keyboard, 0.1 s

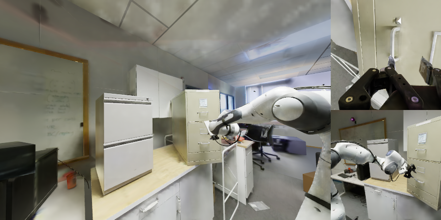R 413 237 915, -9 66 74, -6 -75 66, 47. Camera 545, 0 -2 100, 100 3 0

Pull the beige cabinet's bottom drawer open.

> a1 f5 w4 x1
